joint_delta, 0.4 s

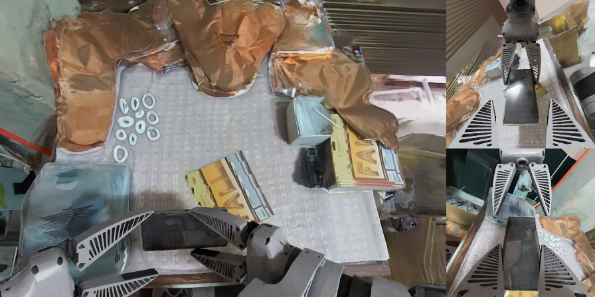R joints -55 -51 -37 -136 1 -33 42, 439 78 163, 33 75 -58, 87 0 49, 75. L joints 98 64 -19 -119 -16 -6 -57, 425 164 186, 34 -74 -58, -87 0 -50, 106. Camera 450 57 612, 32 -7 -94, -5 -100 6

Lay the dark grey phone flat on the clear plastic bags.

R501500499500499500500459 L434514601500520519546493
